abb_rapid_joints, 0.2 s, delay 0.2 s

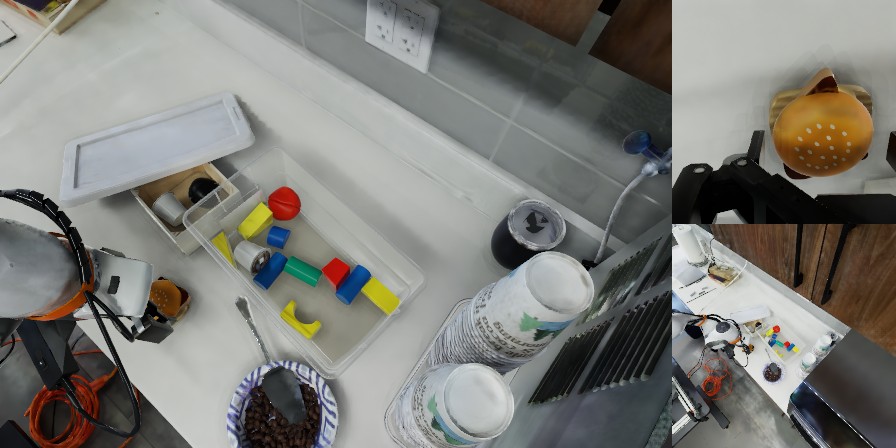R joints -22 18 4 -129 9 159 -14, 565 -175 33, 22 3 -98, 22 97 7, 85. Camera 577 -527 707, 35 29 -89, 63 -78 0
MoveAbsJ [-22.4,17.8,4.2,-129.4,9.4,159.3,-14.2], vmax, fine, tool0;
g_MoveTo 84.9;

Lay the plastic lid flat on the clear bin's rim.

MoveAbsJ [-17.8,12.8,2.5,-123.2,2.7,146.7,-2.9], vmax, fine, tool0;
g_MoveTo 50.4;
